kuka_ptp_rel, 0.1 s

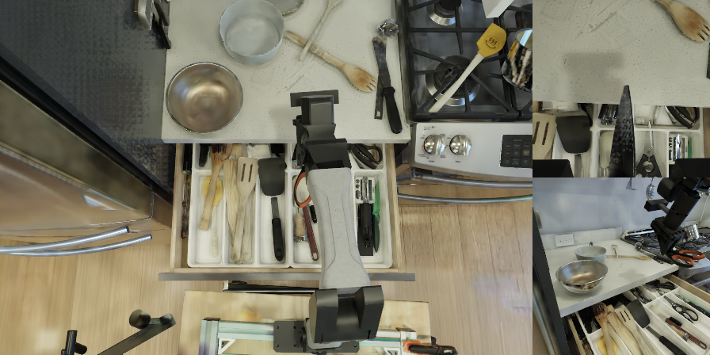R joints 4 103 91 -50 5 -1, 407 12 161, 47 -6 -88, 4 -99 9, 21. Camera 149 123 1022, 23 0 -97, 0 -100 1

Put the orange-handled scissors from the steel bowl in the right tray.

PTP_REL {A1 -1.53, A2 -1.65, A3 -3.22, A4 1.42, A5 -0.82, A6 -1.41}
GRIP(0.5)
